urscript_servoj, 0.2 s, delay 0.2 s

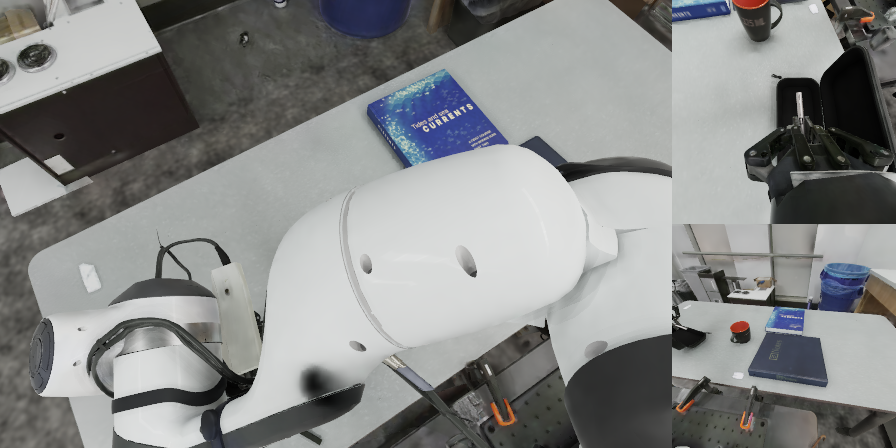R joints 17 51 36 -88 -41 97 -9, 442 362 76, -13 -50 -85, -97 23 2, 10. Camera 314 316 768, 33 -20 -92, -52 -85 0
servoj([0.3030, 0.8981, 0.6366, -1.5294, -0.7160, 1.6930, -0.1656])
rq_move(222)

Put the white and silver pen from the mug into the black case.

servoj([0.3288, 0.9188, 0.6205, -1.4939, -0.7249, 1.6996, -0.1637])
rq_move(255)
